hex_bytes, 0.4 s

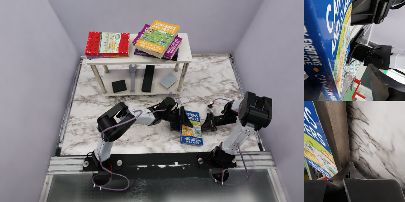R 291 933 329, -86 50 1, 50 86 0, 0. L 198 872 323, 88 48 -6, 48 -88 6, 69. Camera 945, 0 87 49, 100 0 0

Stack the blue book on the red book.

7F97FB80780D7FE824FFF80475080682A7FE815AE3
